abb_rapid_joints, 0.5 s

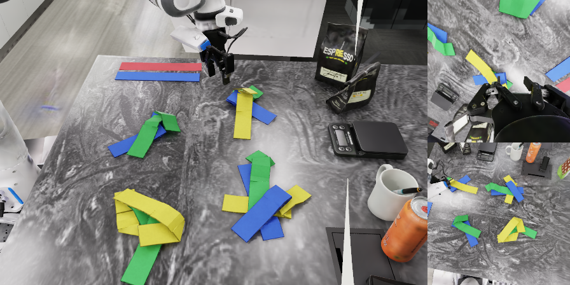R joints 22 11 -8 -107 -6 125 -12, 621 142 90, 13 -8 -99, -48 87 -14, 67. Camera 472 -766 711, 11 71 -70, 99 -14 1
MoveAbsJ [22.4,11.5,-7.7,-107.1,-6.3,124.7,-11.8], vmax, fine, tool0;
g_MoveTo 67.0;

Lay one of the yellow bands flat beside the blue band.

MoveAbsJ [10.5,17.7,-4.9,-98.1,-2.3,118.9,-47.5], vmax, fine, tool0;
g_MoveTo 67.2;
